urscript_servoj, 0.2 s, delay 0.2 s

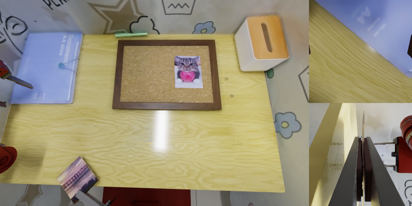R joints 79 -95 -145 -77 -31 -14 -71, 95 168 36, 47 88 -4, 3 3 100, 1. L joints -124 -95 97 -108 1 141 -49, 402 407 94, 2 0 -100, 65 -76 1, 93. Camera 276 -70 512, 24 3 -97, 2 -100 -3
servoj([1.3823, -1.6586, -2.5362, -1.3370, -0.5376, -0.2426, -1.2440]) # right
rq_move(253) # right
servoj([-2.1584, -1.6620, 1.6899, -1.8854, 0.0230, 2.4668, -0.8467]) # left
rq_move(1) # left

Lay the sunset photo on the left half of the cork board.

servoj([1.4282, -1.6652, -2.5733, -1.7090, -0.4390, 0.3226, -1.2442]) # right
rq_move(255) # right
rq_move(0) # left
